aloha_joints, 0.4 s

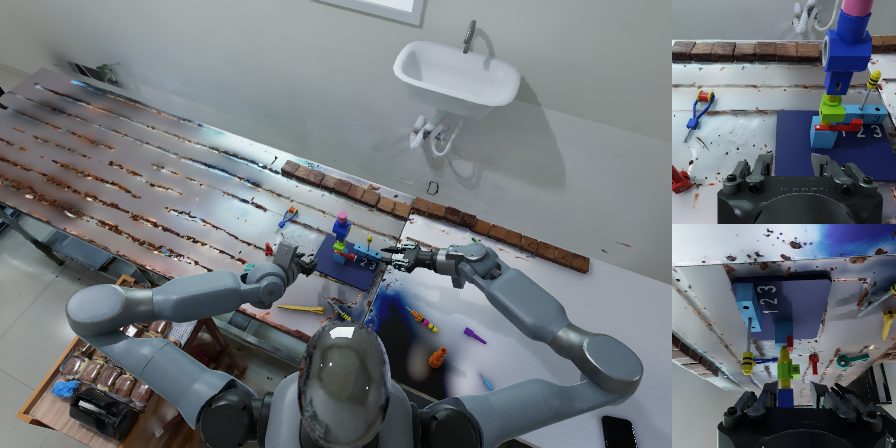R joints -132 -21 91 105 -101 11 34, 504 -102 158, 32 82 -48, -92 39 4, 34. L joints 125 29 -92 -130 -127 19 -47, 491 116 131, 65 -26 -71, -37 -93 0, 43. Camera -125 12 1229, 56 2 -83, 7 -100 2
[2.183, 0.512, -1.602, -2.273, -2.213, 0.332, -0.824, 0.42, -2.302, -0.373, 1.582, 1.828, -1.768, 0.188, 0.591, 0.33]

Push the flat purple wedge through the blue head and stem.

[2.180, 0.499, -1.599, -2.266, -2.206, 0.343, -0.814, 0.42, -2.199, -0.336, 1.568, 1.862, -1.840, 0.396, 0.647, 0.32]
